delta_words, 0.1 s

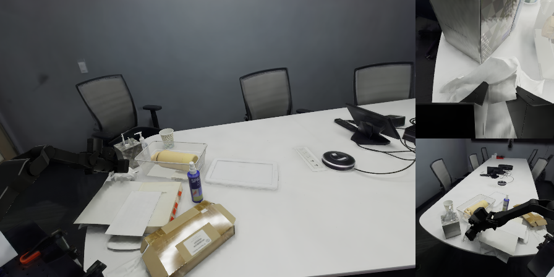R -500 554 847, 12 66 74, 99 -1 -15, 13. Camera 639, -5 46 89, 99 10 0

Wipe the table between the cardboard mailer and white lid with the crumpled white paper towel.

R left 3 down 4 away 3 tipaway 0 close 6
